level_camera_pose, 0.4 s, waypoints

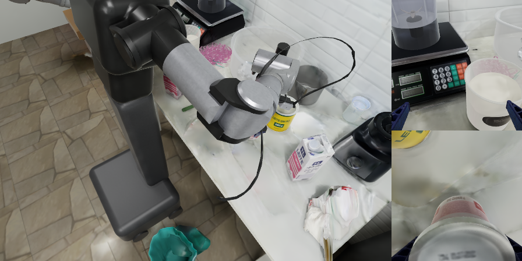R 216 758 546, 3 100 1, 7 1 -100, 86. L -186 643 1105, 92 25 30, 32 -1 -95, 103. Camera 858, 0 82 57, 100 0 0
R554690386503600501507501400086 L454661526592525530532499405103

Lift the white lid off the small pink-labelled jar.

R556701379503600500506500400045
